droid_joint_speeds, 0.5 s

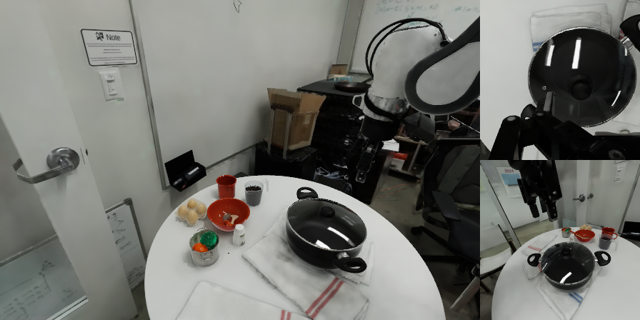R joints -8 17 -4 -136 -6 155 -7, 503 -112 313, 2 -6 -100, 0 100 -6, 88. Camera 446 515 627, 53 -71 -46, -80 -61 1

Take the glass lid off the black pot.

[-0.06, 0.34, 0.07, 0.29, 0.06, 0.01, -0.06, 0.00]
